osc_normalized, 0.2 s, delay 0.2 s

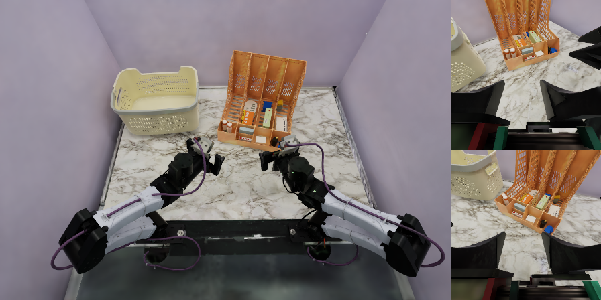R 268 -138 176, 94 29 -18, 30 -95 2, 85. L 263 86 179, 80 -57 -19, -57 -82 1, 86. Camera -173 45 944, 50 -1 -86, -1 -100 0

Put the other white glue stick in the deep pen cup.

[0.000, 0.000, 0.000, 0.000, 0.000, 0.000, -1.00, -0.034, 0.010, 0.002, 0.005, 0.000, -0.033, -0.99]
